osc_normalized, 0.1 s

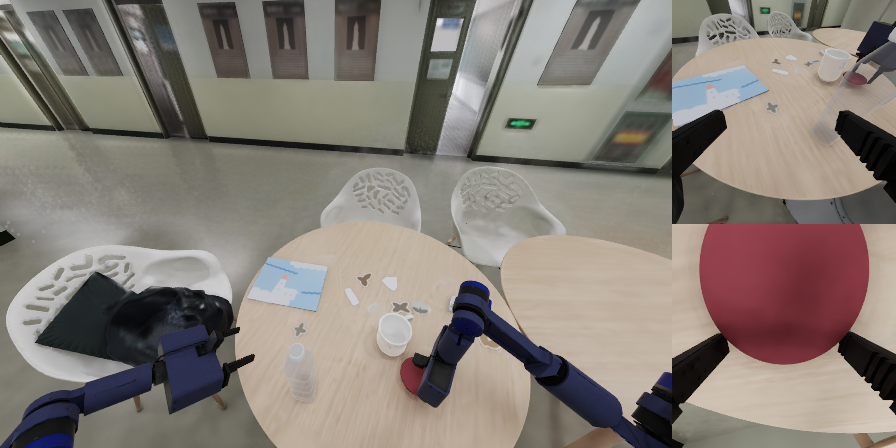R 347 -243 40, 0 0 -100, 82 -58 0, 81. L 382 224 169, 55 -70 -46, -76 -65 8, 82. Base. Camera 127 -1 725, 79 0 -61, 0 -100 0

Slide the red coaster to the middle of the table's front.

[-0.027, 0.027, 0.000, -0.001, 0.001, 0.023, 0.02, 0.000, 0.000, 0.000, 0.000, 0.000, 0.000, -1.00, 0.000, 0.000, 0.000]
